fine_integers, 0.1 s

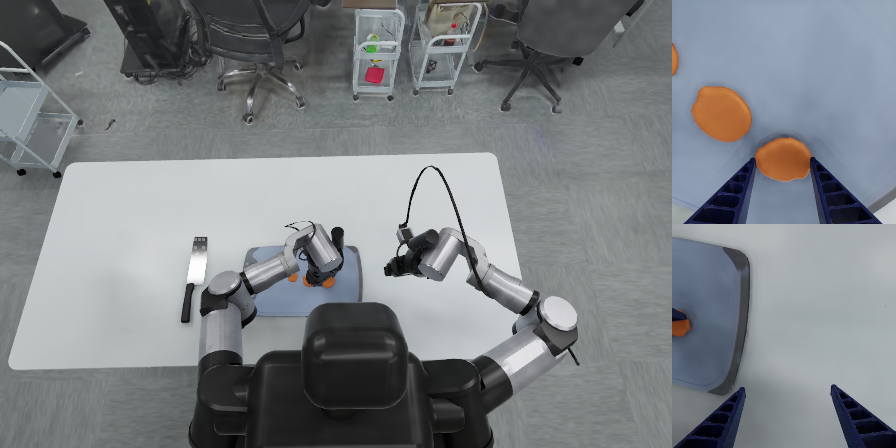R 359 -183 125, 20 27 -94, 21 -95 -23, 70. L 364 34 23, 0 0 -100, 59 -81 0, 45. Camera 13 -3 1275, 40 0 -92, -2 -100 -1
35859,-18319,12526,-28504,-2697,-3392,7008,36402,3433,2306,-29836,-9743,59,4539

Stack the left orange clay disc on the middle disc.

35874,-18339,12509,-28501,-2695,-3392,7013,36635,3426,4372,-29917,-9765,-22,3783
